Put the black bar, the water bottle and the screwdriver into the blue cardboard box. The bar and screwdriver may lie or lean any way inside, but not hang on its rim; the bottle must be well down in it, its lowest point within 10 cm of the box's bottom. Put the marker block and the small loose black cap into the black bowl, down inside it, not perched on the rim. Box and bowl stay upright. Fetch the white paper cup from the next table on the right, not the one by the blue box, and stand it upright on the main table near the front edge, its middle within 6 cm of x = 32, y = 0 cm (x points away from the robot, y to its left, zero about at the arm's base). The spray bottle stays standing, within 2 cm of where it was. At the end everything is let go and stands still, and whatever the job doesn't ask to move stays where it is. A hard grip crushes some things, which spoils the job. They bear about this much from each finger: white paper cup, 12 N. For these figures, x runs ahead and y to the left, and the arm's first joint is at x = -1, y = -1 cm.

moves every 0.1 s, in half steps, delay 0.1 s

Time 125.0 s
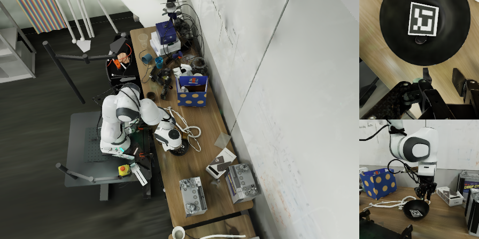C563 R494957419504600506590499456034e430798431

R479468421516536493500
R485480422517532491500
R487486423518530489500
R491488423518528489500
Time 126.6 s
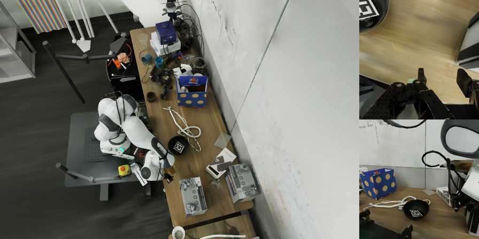C563 R484948372539589523552499415050e420796413

R500524405510520487529
R501524403511522485520
R501524394510524483511
R499524409508518486500
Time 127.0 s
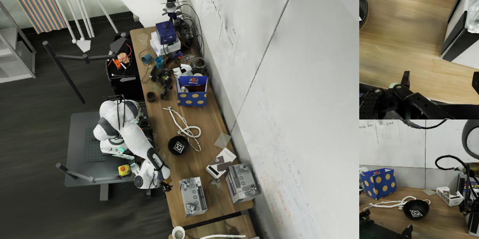C563 R483949361549585522543499410083e421799407

R497528406508520486500
R497530401509522484500
R498532392510524483500
R497532410508518486500
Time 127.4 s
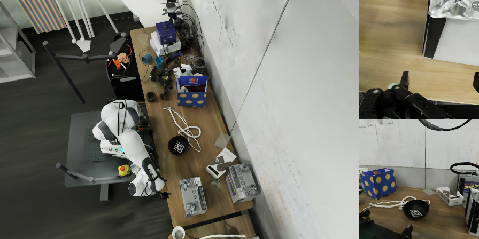C563 R482949349558579519532499405084e422802401

R494534406506518485500
R496536403507520483500
R495536393508524482500
R494536411505518487500
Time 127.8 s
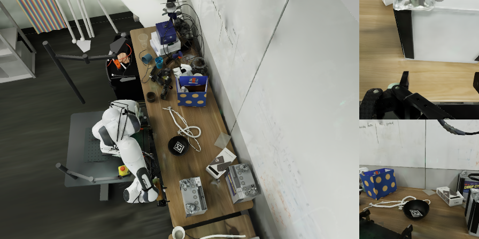C563 R481950337568572515522499403084e422806394

R493540408505520487500
R495542405505520484500
R497544397506524482500
R495542416505518487500
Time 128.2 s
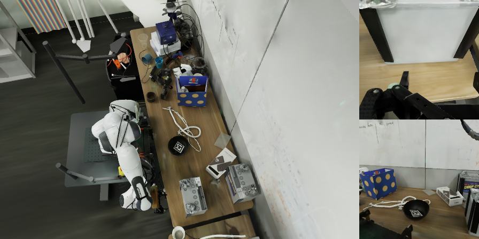C563 R480952325575565508511499401084e422811387

R494548415504518486500
R497550410503520483500
R498554400504524481500
R498550423504516486500
